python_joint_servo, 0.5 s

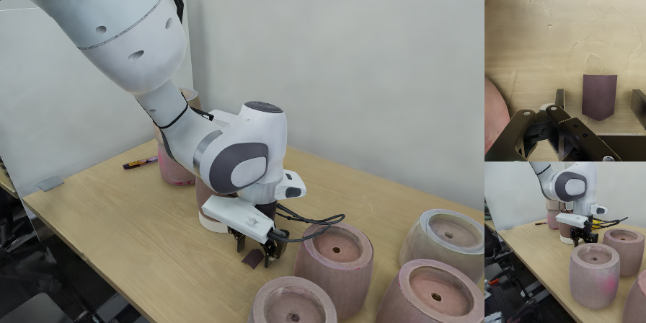R joints -3 16 -8 -136 4 148 -15, 481 -104 14, -7 0 -100, 0 100 0, 68. Camera 76 -368 556, 69 50 -52, 59 -81 0
arm.servo_j([-0.054, 0.273, -0.141, -2.367, 0.061, 2.588, -0.256])
arm.gripper.move(0.068)

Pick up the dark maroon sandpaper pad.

arm.servo_j([-0.066, 0.271, -0.125, -2.376, 0.066, 2.602, -0.262])
